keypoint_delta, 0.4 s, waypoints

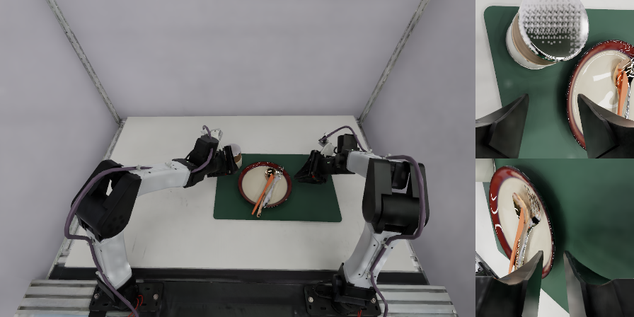R 210 741 497, -63 65 42, 71 71 -2, 27. L -50 728 534, 41 60 68, 90 -41 -17, 56. Camera 796, -2 78 62, 100 2 0

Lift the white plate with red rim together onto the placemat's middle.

R500500500503503500497497500 L497507477491489504556487482
